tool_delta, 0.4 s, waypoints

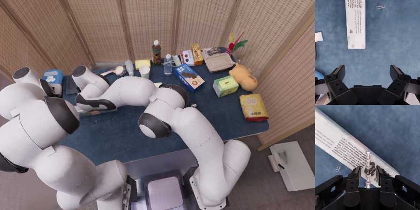R -370 1010 530, 0 100 1, 65 -1 76, 30. L -569 937 464, 0 100 -1, 20 -1 -98, 85. Camera 1101, -2 89 46, 100 2 0

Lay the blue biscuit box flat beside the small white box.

R488526430501498508499 L500500500500500500499
